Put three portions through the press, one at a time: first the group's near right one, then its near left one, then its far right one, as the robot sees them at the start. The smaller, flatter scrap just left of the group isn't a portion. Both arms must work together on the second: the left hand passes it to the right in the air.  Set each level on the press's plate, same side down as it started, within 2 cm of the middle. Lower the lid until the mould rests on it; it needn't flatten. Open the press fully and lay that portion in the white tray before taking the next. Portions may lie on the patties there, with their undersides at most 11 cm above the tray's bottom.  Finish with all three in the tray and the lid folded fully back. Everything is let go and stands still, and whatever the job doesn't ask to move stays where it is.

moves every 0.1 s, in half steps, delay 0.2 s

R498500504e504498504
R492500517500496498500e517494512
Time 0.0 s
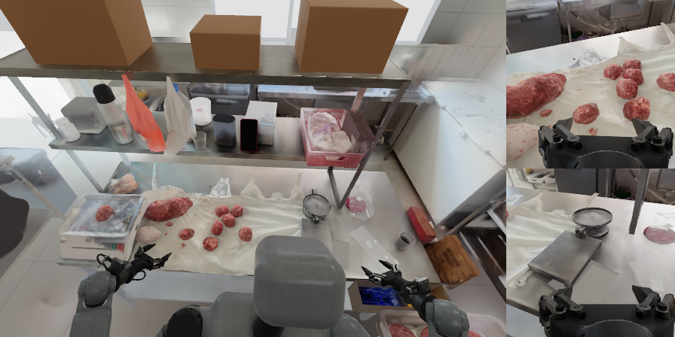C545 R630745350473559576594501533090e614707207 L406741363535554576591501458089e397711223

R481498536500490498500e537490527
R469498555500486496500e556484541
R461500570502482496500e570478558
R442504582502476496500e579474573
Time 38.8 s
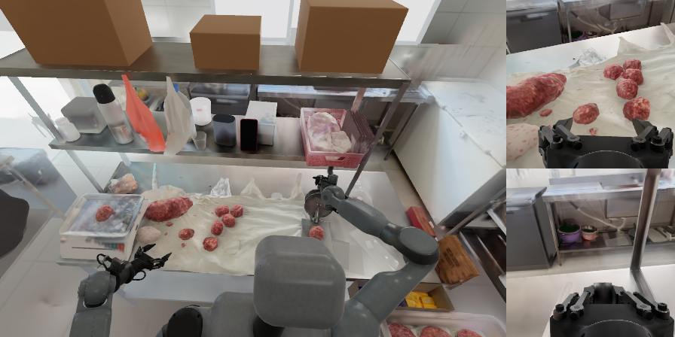C545 R599739470509552585599501488026e632671329 L406741363535554576591501458089e397711223

R511548529488504501490
R511548527488502501490
R510550525488502501490
R510552525488502501490
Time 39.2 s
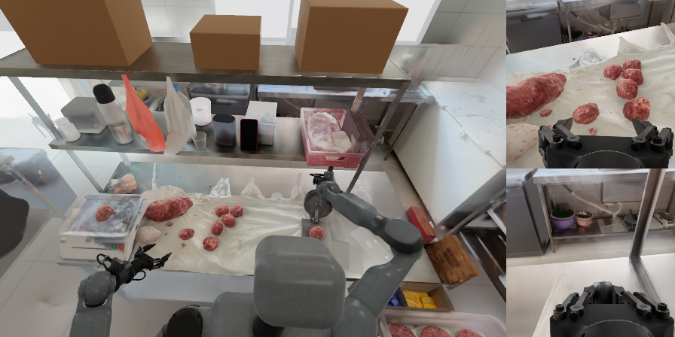C545 R600749476510559580599500487026e625673337 L406741363535554576591501458089e397711223

R510554521486502501490
R510552519484502504490
R510552517482502504490
R510554515482502502490
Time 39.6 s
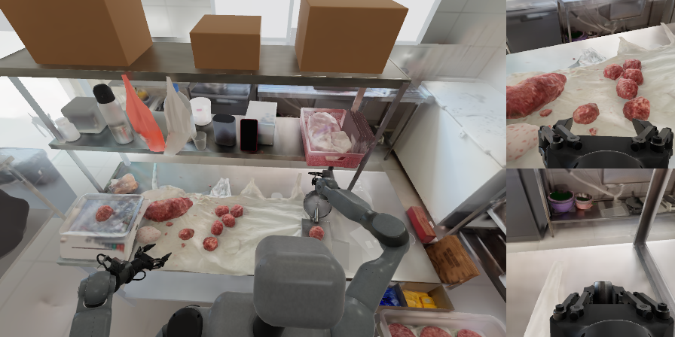C545 R601760480509568573599500487026e619676344 L406741363535554576591501458089e397711223

R509554511484502502490
R509552509484502502490
R511532507492502501490
R509528505492502501490
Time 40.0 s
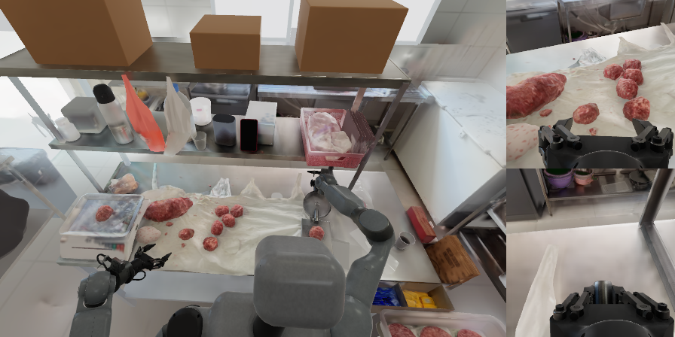C545 R601771482507577563599501487026e612680350 L406741363535554576591501458089e397711223

R508530503490502501490
R508530503490502501490
R508518503
R508514503496502498490e477498512
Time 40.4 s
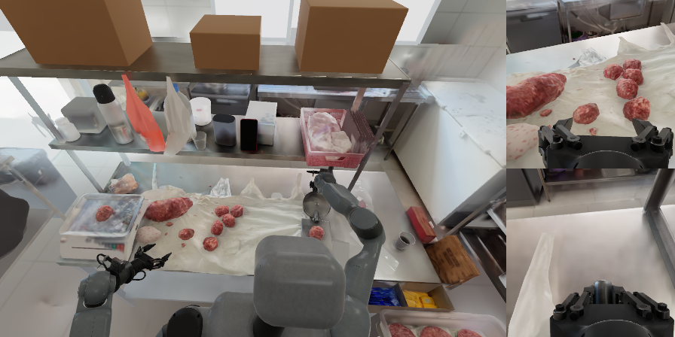C545 R601776482507581558599501487026e607684353 L406741363535554576591501458089e397711223

R508514503e475496512
R510510503496502498490
R508506503
R508504503498502500490
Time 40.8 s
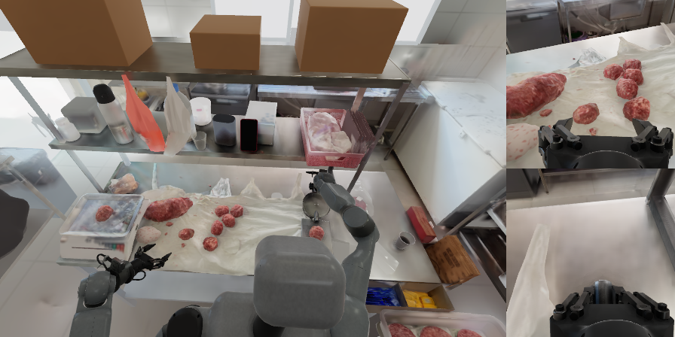C545 R601781481506584554599501487026e603685356 L406741363535554576591501458089e397711223

R508504503
R508504503498502500490
R508504503e479498508
R509502505e481492508
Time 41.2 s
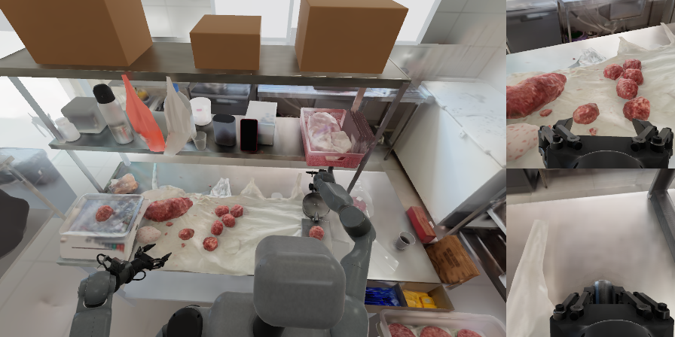C545 R601783481506585552599501487026e600686357 L406741363535554576591501458089e397711223

R511496505
R509492505
R509490505
R509490505
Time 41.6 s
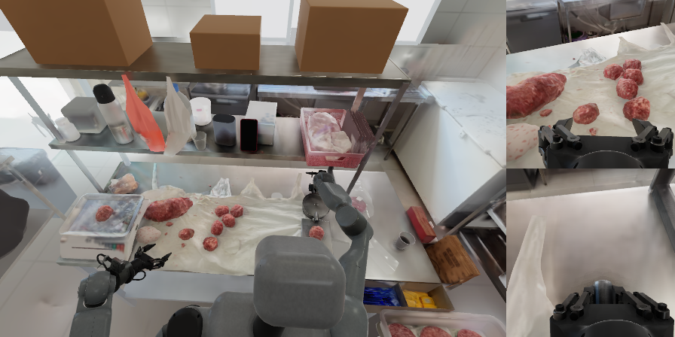C545 R601785481506586551599502486026e599685358 L406741363535554576591501458089e397711223

R509490505
R509492505
R509492505
R509492505
R508462503508500497540
R508430501514500497540
R503414492524500498540
R492426481530498497539
R486438463528498497525
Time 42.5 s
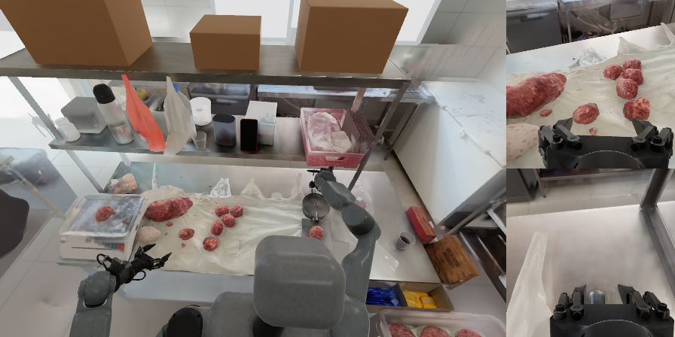C545 R603771483510578562599500485063e605677353 L406741363535554576591501458089e397711223

R486440459528498497514
R483442453528498497500
R485448447528498497500
R486476463514498499500
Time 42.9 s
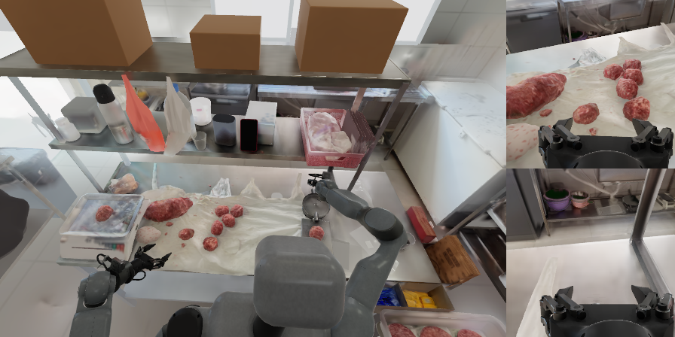C545 R602757477513561578599499485088e617668343 L406741363535554576591501458089e397711223

R490502481
R493506495
R492508497
R492508497
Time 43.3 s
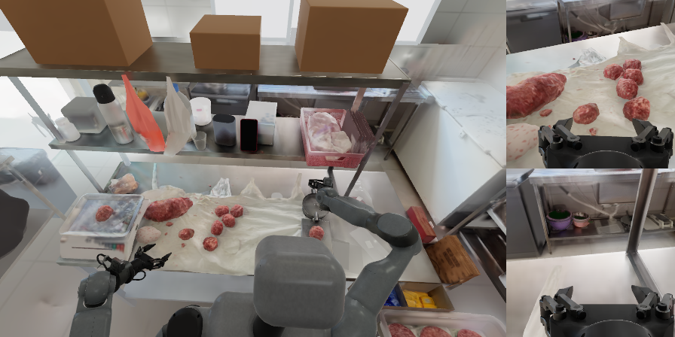C545 R602753473513556582599499485088e622666338 L406741363535554576591501458089e397711223

R494506497
R494506497
R496504498
hold
hold
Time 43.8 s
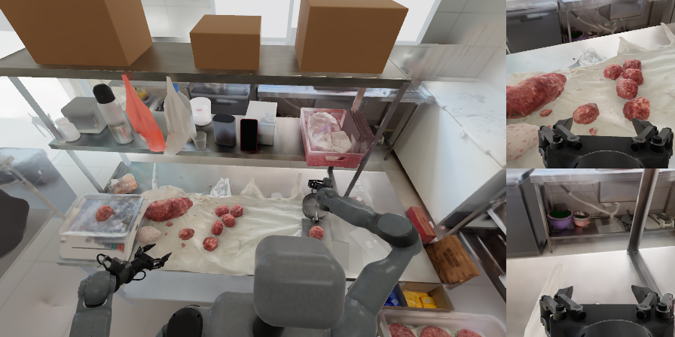C545 R601754472512556582599499485088e622666338 L406741363535554576591501458089e397711223

hold
R496502498500496502500e506504495
R483508496500490504500e515512490
R473516489501484506500e528524481
R460522478501476510500e539534470
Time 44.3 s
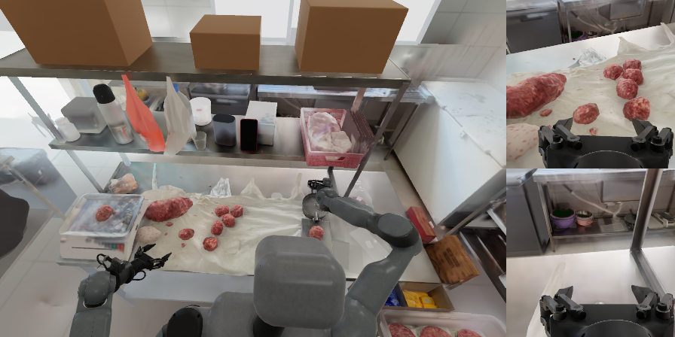C545 R599754472509556582599500489088e624668336 L406741363535554576591501458089e397711223

R450522465501470514500e550542459
R451518452501466514500e557550446
R452512440501464514500e562556434
R459502426503462514500e563558422
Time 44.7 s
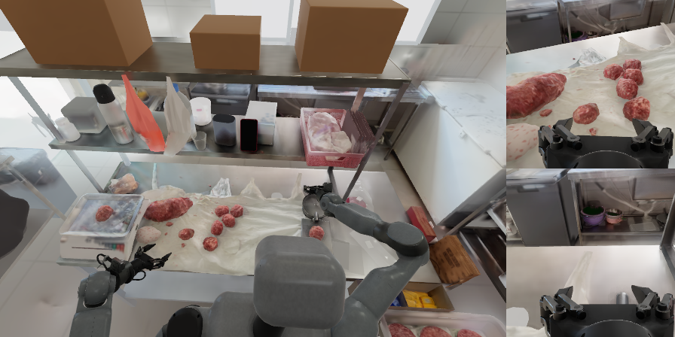C545 R589758467489555582599507509088e631673331 L406741363535554576591501458089e397711223

R469494411505462512500e561556408
R488490399505464508500e556552398
R501488387504464504500e550548389
R519490382504466500500e541542384
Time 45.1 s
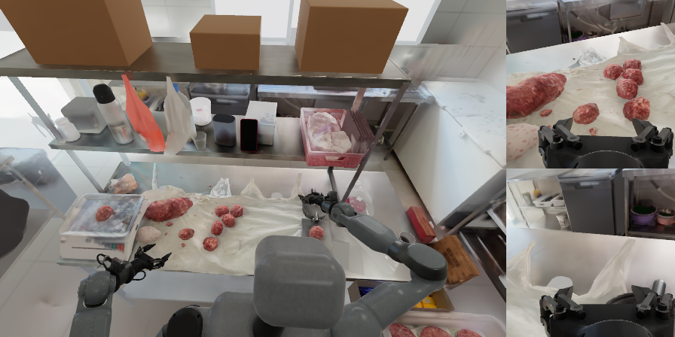C545 R578758451460552576591513539088e642684315 L406741363535554576591501458089e397711223

R536494376501470494500e533532380
R548500375499474488500e524524379
R556502376498478484500e515516384
R561508382496484482500e507506389
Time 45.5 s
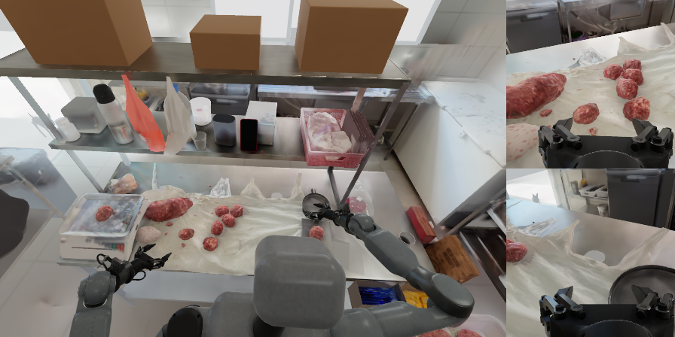C545 R580757423442554561576509565088e650692291 L406741363535554576591501458089e397711223

R564510389494488482500e502500399
R559508404494490482500e498496414
R555508422494494484500e495496432
R541506442495496488500e495494450
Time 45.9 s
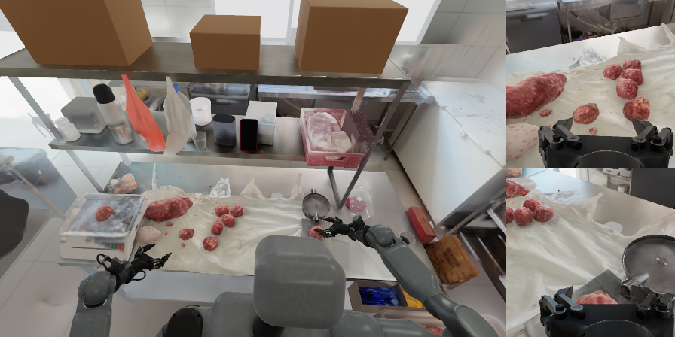C545 R591759400443564551568502573088e651693273 L406741363535554576591501458089e397711223

R527502465495498492500e497496470
R513500487e499498488
R504498498
hold
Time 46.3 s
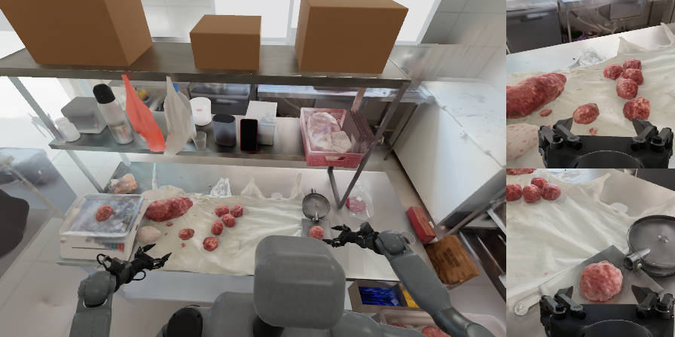C545 R596760392445569548567501575088e651692265 L406741363535554576591501458089e397711223

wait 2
R489520515
R475542529
R466552527
R470544521
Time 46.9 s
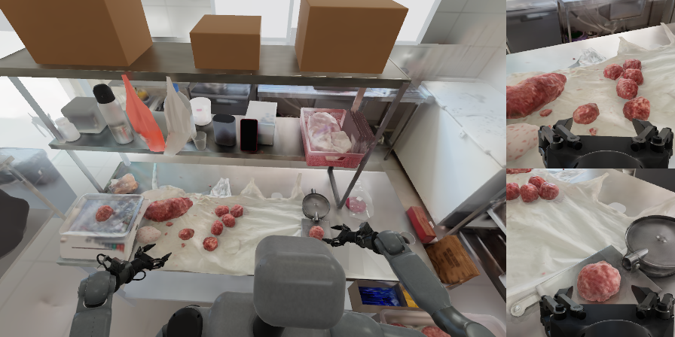C545 R595762394446568549567500574088e651692267 L406741363535554576591501458089e397711223

R478536518
R487522511
R489518509
R489518511
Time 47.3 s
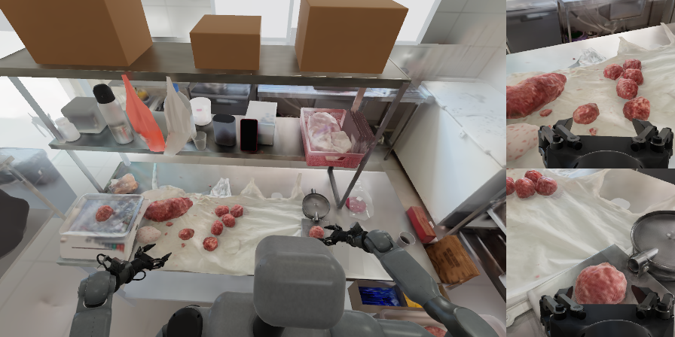C545 R590770398445569548566501575088e652693275 L406741363535554576591501458089e397711223

R489518509
R493516509
R495512509
R495512507
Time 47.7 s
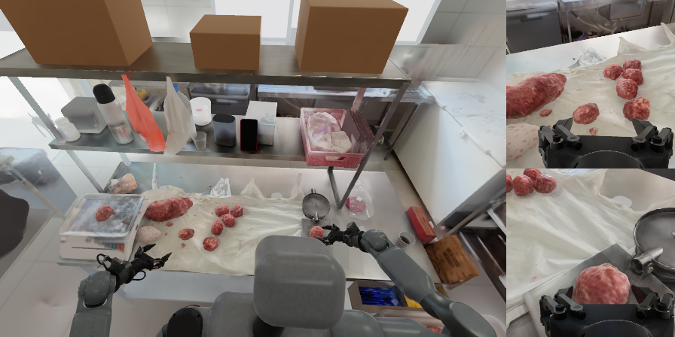C545 R588773400445569548566500575088e652693278 L406741363535554576591501458089e397711223

R494510505
R494510505
R497508506
R496508504
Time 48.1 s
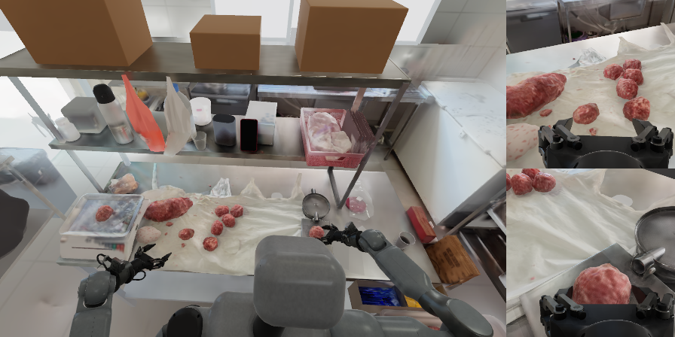C545 R587775401445569548566500575088e652694280 L406741363535554576591501458089e397711223

R498506502
hold
hold
hold
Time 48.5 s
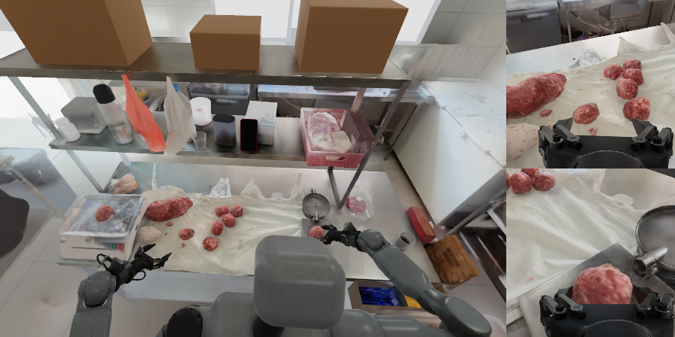C545 R586776402445569548566501575088e652694280 L406741363535554576591501458089e397711223

R500500502500500500461
R500500502500500500461
R500500500500500500472
R502500500502500500484
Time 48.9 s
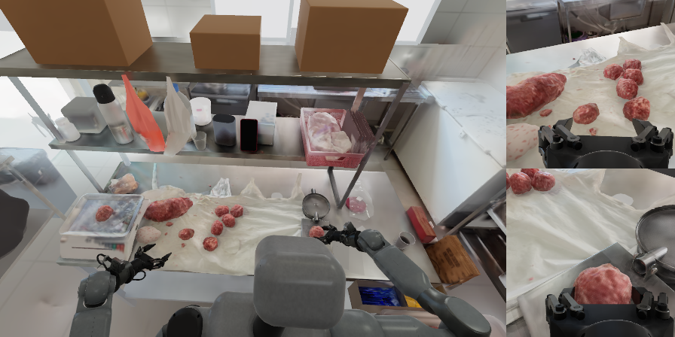C545 R586776402445569548566501575066e652694281 L406741363535554576591501458089e397711223

R502500500502500500486
R502502500500500500486
R502500500500500500486
R517466492502506502490
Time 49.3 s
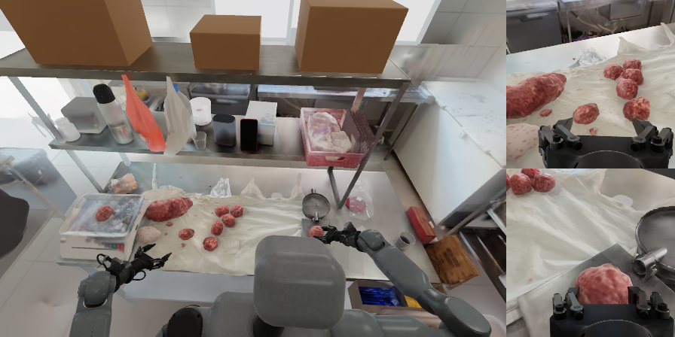C545 R586776402445568548566500575065e652694279 L406741363535554576591501458089e397711223

R532430483504510504490
R550410479511516507490
R560410478515522507490
R568422471515524507490
R567424469515524509490
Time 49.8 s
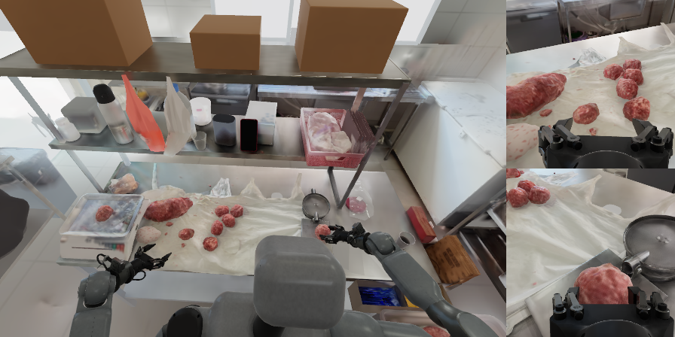C545 R593765398448565555572500569065e651692268 L406741363535554576591501458089e397711223

R571426467515524509490
R573426467515524507490
R573428467515524507490
R573430465515524509490
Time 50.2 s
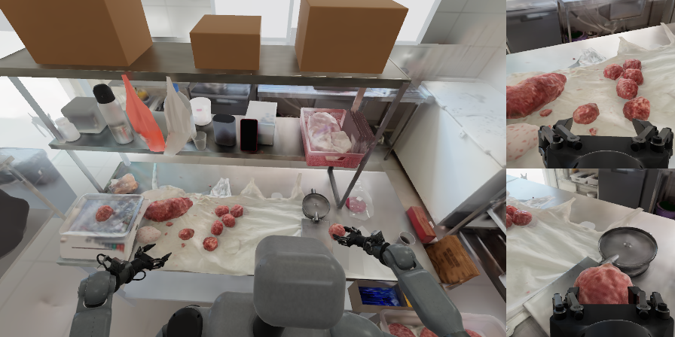C545 R608749390456556570584499554065e646691246 L406741363535554576591501458089e397711223

R575432465515524509490
R575432465515524507490
R546454477508514503490
R515478492504504502490
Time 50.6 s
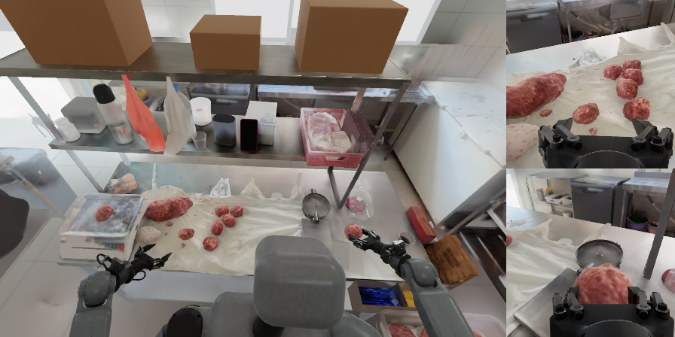C545 R623737383465547581592499540065e639692232 L406741363535554576591501458089e397711223

R498492500
R498494502
R500494502
R500494502
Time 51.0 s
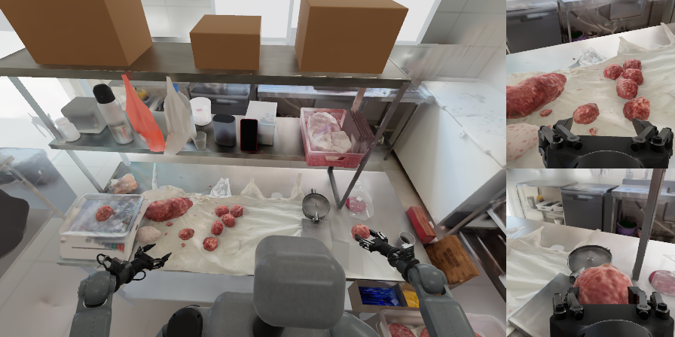C545 R625735382467546582593499538065e637692228 L406741363535554576591501458089e397711223

R498494502
R498496502
hold
hold
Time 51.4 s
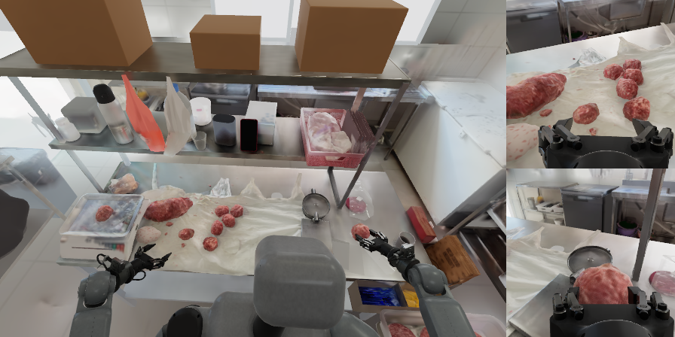C545 R625735382466546582593499538065e636692228 L406741363535554576591501458089e397711223

hold
R516500496500502498490e498502496
R561502488501508492490e491510487
R628508470501518486490e481520474
R685518444498528482490e470532463
R726530410494536480490e462544457
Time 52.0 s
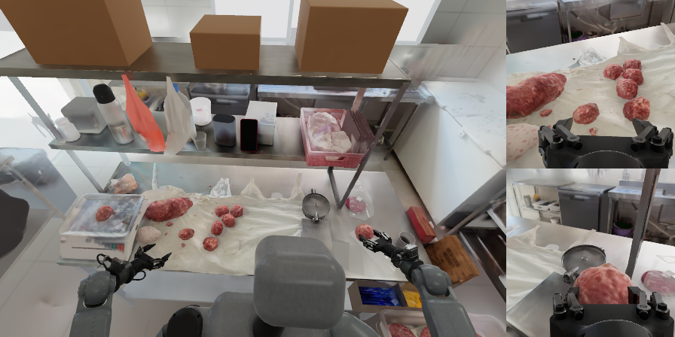C545 R632735381471546584593495535065e635694227 L406741363535554576591501458089e397711223

R751546369488544483490e455556454
R754570327485550487490e447566455
R735598288481552494490e442572457
R696628260478550504490e438578464
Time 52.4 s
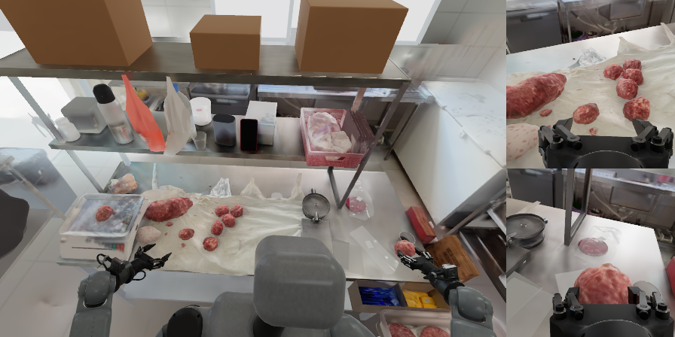C545 R677742360499554584598483512065e628703219 L406741363535554576591501458089e397711223

R648652249477550512490e439580474
R599666253478546518490e440576480
R547668276480540522490e445570487
R512654314482534524490e453560494
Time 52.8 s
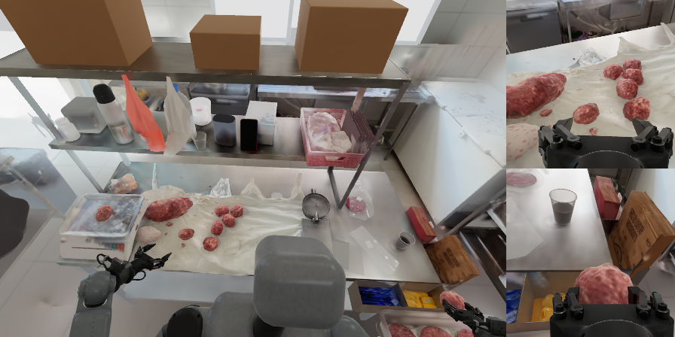C545 R716773307525570567597485479065e616719212 L406741363535554576591501458089e397711223

R489622364488524521490e466546499
R487574423493514513490e478528500
R491532469499506506490e490512501
R495510494
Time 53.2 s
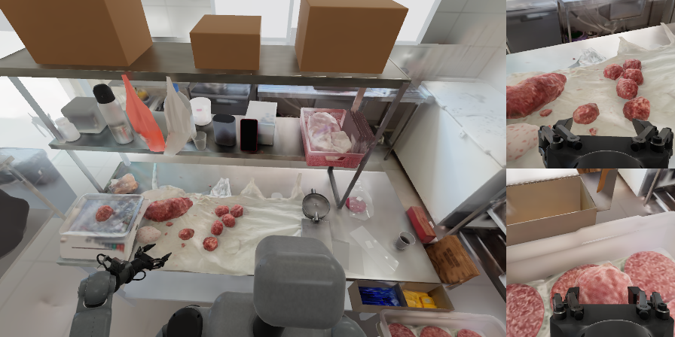C545 R716797278526579555593495463065e608728211 L406741363535554576591501458089e397711223

R498504498
hold
hold
hold
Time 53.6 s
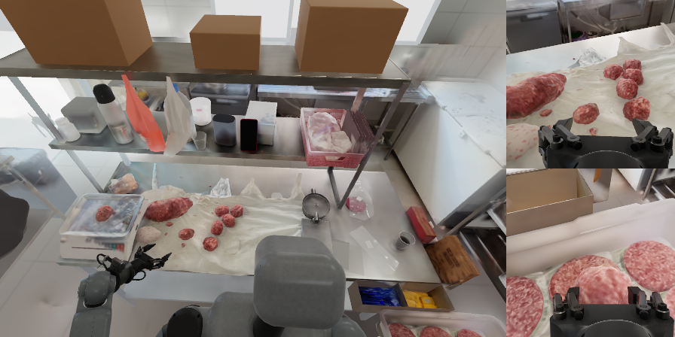C545 R716798277526579555593496463065e607730212 L406741363535554576591501458089e397711223

R499524512
R500542522
R500532518
R502526516
R503530514
R499534514
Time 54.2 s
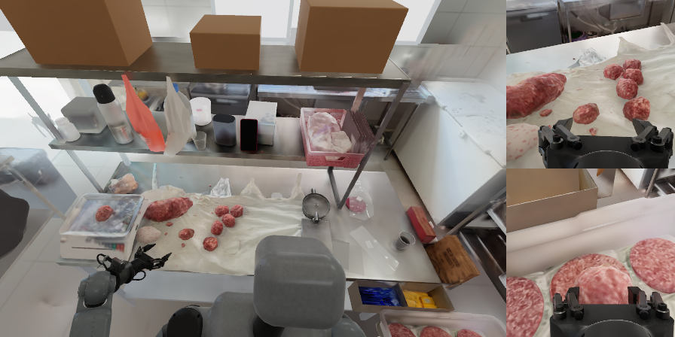C545 R716804280526579555593496463065e608732214 L406741363535554576591501458089e397711223

R501518508
R503514506e506494501
R504516504e508494501
R500520500
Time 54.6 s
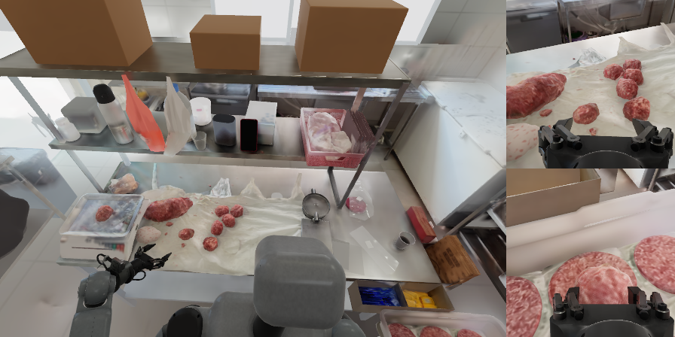C545 R716809283525579556593496463065e608734215 L406741363535554576591501458089e397711223

R500514500
R502510502
R502510502
R502512502
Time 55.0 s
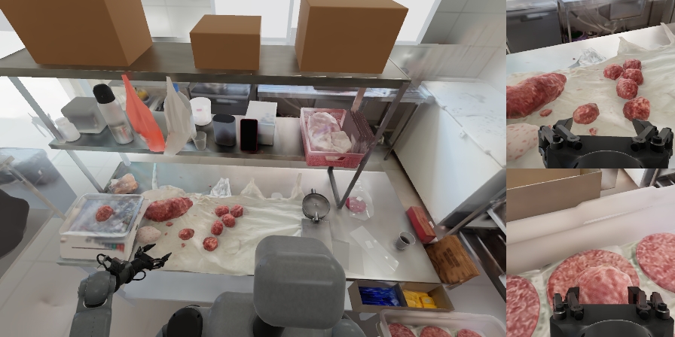C545 R716812283525579555593496463065e609734215 L406741363535554576591501458089e397711223

R502512502
R502510500
R500508498
R500506498
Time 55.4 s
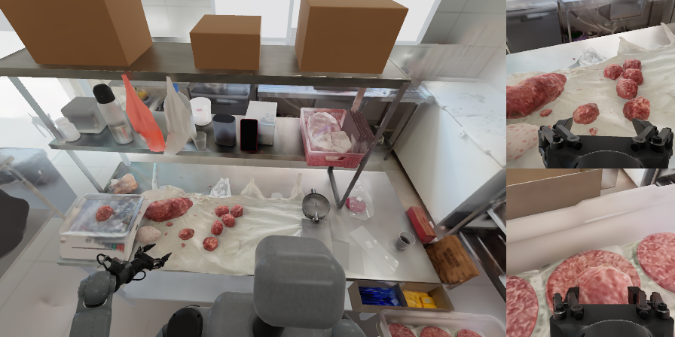C545 R716813284525579556593496463064e609735216 L406741363535554576591501458089e397711223

R500504498
R500504498
R500504498
R500504498
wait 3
R500500498498500500526
R500500498498500500526
R500500500500500500519
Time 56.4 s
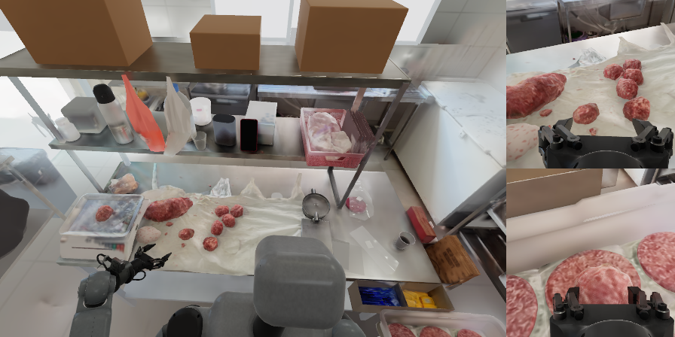C545 R716814284525580555593496463069e609735216 L406741363535554576591501458089e397711223

R500496502502500500506
hold
hold
hold
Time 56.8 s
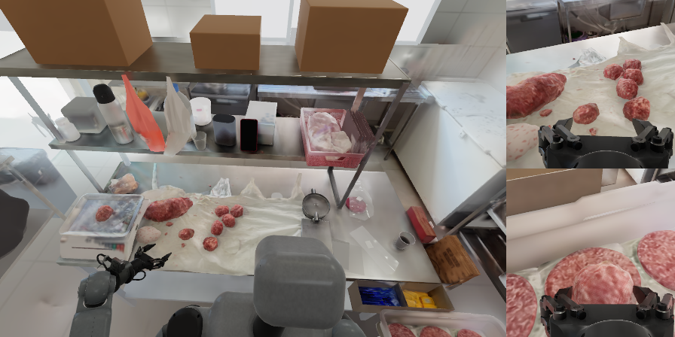C545 R716814283525580555593496463088e609734216 L406741363535554576591501458089e397711223

R491456513504496500500
R482414526506492499500
R474398541510488497500
R465404552514486499500
R459414556514484501500
R458416560514484499500
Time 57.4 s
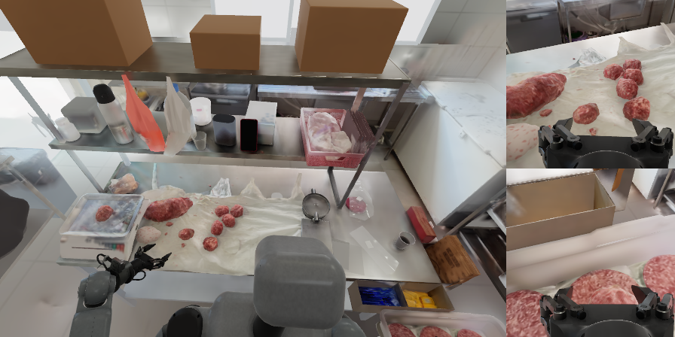C545 R710797292521575563595499470088e608731213 L406741363535554576591501458089e397711223

R454420565516484498500
R452424567516484498500e499482488
R452426567514484499500e501480490
R450428567514484499500
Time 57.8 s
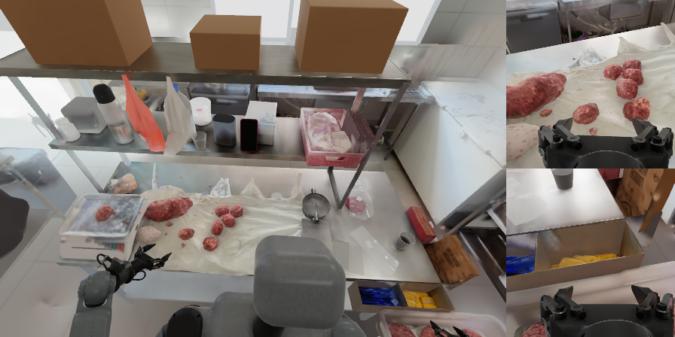C545 R701780305513567573598502481088e607729211 L406741363535554576591501458089e397711223

R449428573516484498500
R449430575516484498500
R447430577516482498500e515490505
R447428577516482498500e518486504
